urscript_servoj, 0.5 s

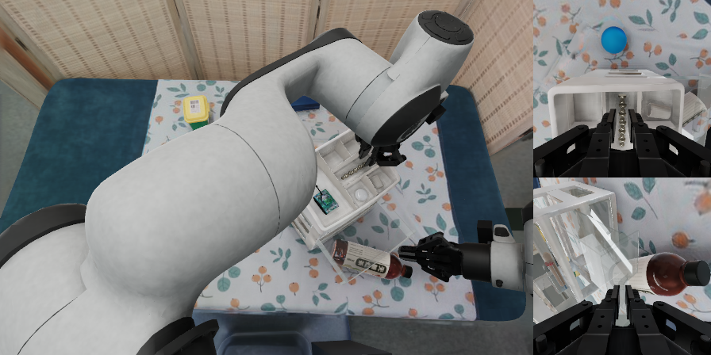R joints 0 2 -51 -155 49 109 -86, 282 -358 118, 27 77 -58, -61 -33 -72, 8. L joints -38 29 -12 -84 6 112 -36, 471 -262 246, -1 0 -100, -86 -51 1, 15. Camera 166 -37 845, 40 -1 -91, -4 -100 -1
servoj([-0.0043, 0.0383, -0.8898, -2.7035, 0.8505, 1.9105, -1.5081]) # right
rq_move(230) # right
servoj([-0.6641, 0.5034, -0.2109, -1.4740, 0.1072, 1.9625, -0.6315]) # left
rq_move(210) # left

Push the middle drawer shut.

servoj([0.0373, 0.1958, -0.7691, -2.6235, 1.0815, 1.8490, -1.6063]) # right
rq_move(231) # right
servoj([-0.6438, 0.3396, -0.2145, -1.5403, 0.0701, 1.8613, -0.6076]) # left
